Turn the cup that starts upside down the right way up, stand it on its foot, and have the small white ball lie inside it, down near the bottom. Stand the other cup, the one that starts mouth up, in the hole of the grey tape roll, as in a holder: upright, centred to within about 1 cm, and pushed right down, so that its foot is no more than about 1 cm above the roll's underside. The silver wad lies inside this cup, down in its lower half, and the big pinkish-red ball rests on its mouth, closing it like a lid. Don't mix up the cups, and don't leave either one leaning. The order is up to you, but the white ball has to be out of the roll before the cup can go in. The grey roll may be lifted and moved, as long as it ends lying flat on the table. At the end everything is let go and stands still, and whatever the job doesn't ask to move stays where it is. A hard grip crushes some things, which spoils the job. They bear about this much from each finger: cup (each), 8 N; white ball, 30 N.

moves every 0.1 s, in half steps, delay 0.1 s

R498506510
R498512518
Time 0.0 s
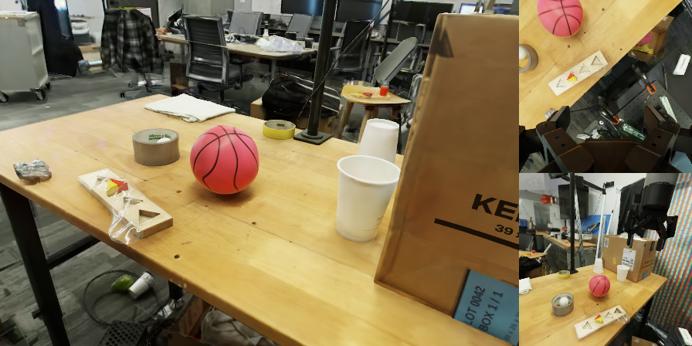C526 R455504346500600502524502403085

R493534548498500500460
R489554573498500500460
R485576603496500501460
R482594625
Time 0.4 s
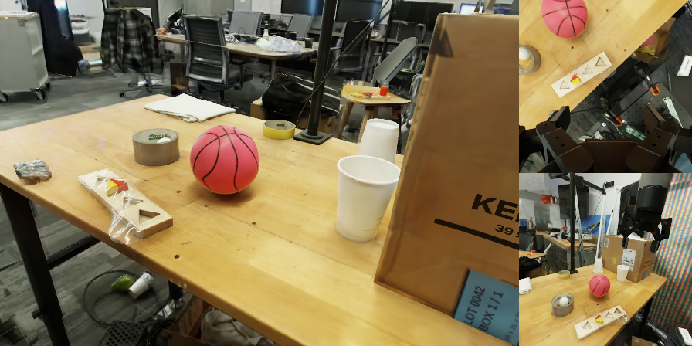C526 R455507351500600502524502403081

R477608645496500501460
R474618658496500501464
R473622664498500502479
R473622664498500502481
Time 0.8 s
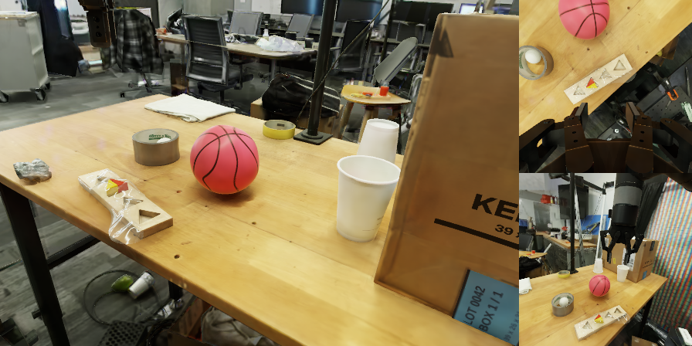C526 R453518368500600501524501403043

R472626666498500500486
R472628668498500500495
R472624666
R473622664
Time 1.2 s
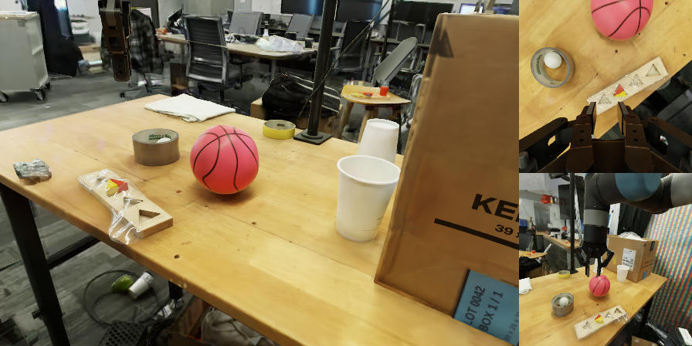C526 R450533388500600500524500403026

R475612654
R478604643
R480584612
R484566587
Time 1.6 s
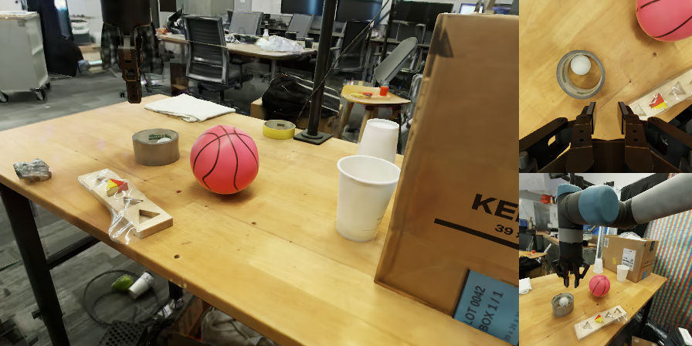C526 R447546406500600500524500403026

R489544555
R492528533
R496516518
R498510508
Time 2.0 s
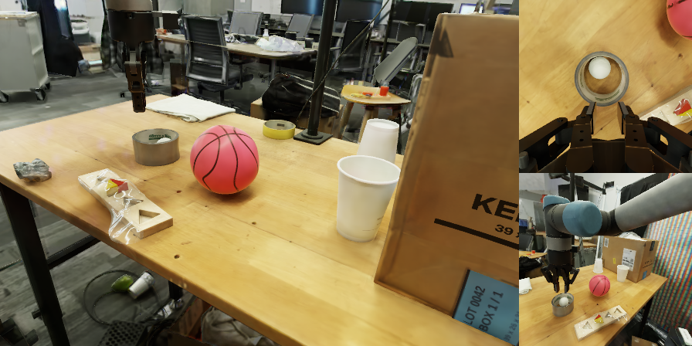C526 R446552415500600500524500403026

R499506504
hold
hold
R501498496
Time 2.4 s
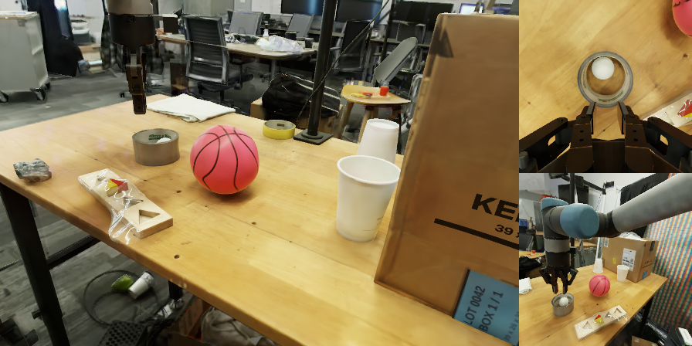C526 R446553416500600500524500403026

R501496496
R501496496
R501496496
R501498496
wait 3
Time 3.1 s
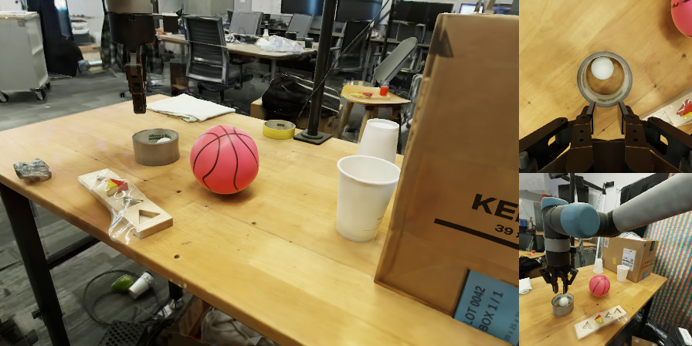C526 R446553415500600500524500403026

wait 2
R502504498
R505508495
R515516487
R525526479
R535536471
R543546463
R543554465
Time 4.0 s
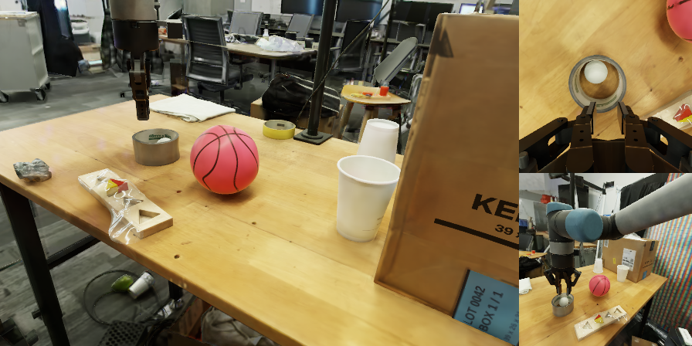C526 R448556413500600499524499403026

R541560466
R530562476
R522562485
R512556491
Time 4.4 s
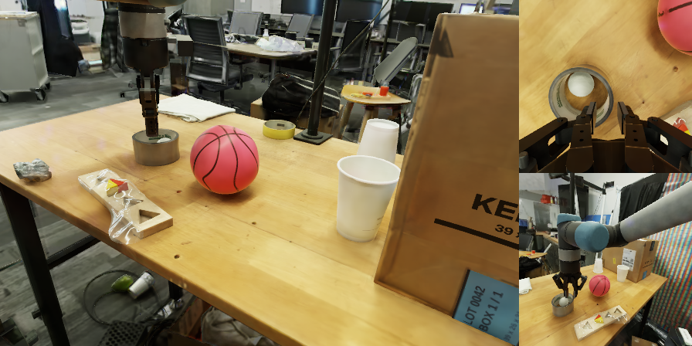C526 R453562409500600500524500403026

R507550495
R504538499
R502528500
R502518500500500500474
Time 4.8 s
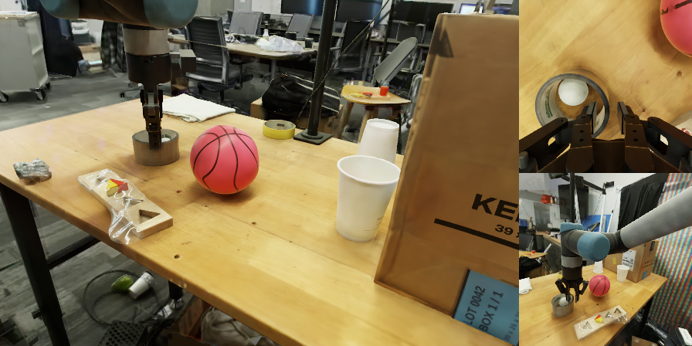C526 R454568408500600500524500403026

R502512502500500500474
R502508502500500500474
R500506502
R500506502500500502483
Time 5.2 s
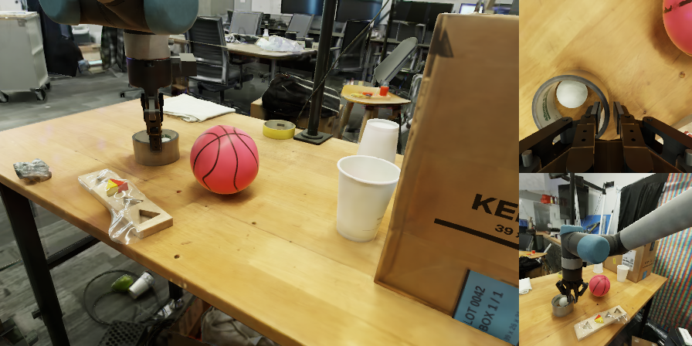C526 R454569408500600500524500403013

R500504500500500502492
R500504500500500502492
R500504500500500502492
R500504500
R498504500
R500502500
R500500500
R502490500
R503480503
R505456503
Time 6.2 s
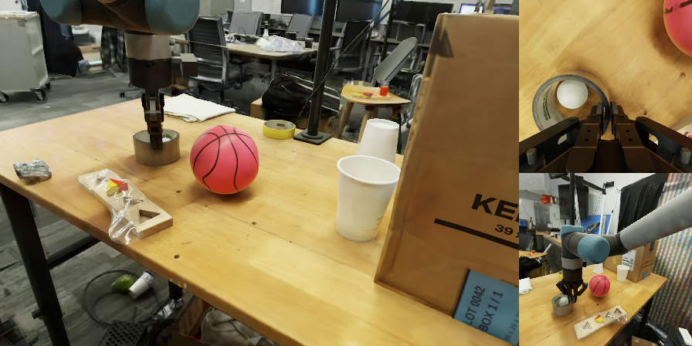C526 R454569408500600500524500403008

R505434505
R513418515
R521410525500496498492
R542424549502492498492
